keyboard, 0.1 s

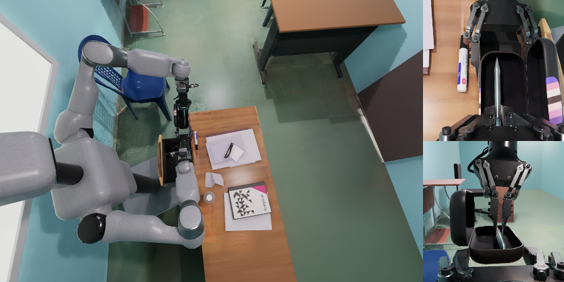R -166 992 412, -10 19 98, 99 0 10, 63. L -162 985 456, -4 85 -52, -99 -10 -9, 7. Camera 1364, 1 96 29, 100 -1 0

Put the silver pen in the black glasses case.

R> x13 L> a1 z13
